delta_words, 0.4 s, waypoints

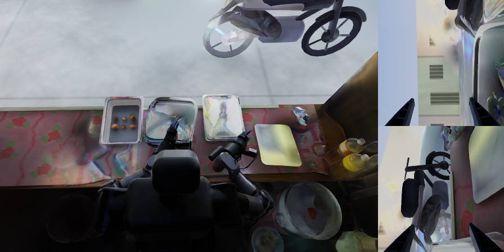R 382 1130 566, 69 22 69, 4 94 -35, 60. L -43 1079 618, 35 -1 94, 0 100 1, 60. Camera 1292, 2 88 48, 100 -2 0

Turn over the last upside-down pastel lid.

R right 49 down 5 near 73 tipnear 3 cw 18 tipleft 15 open 1 L right 0 open 1
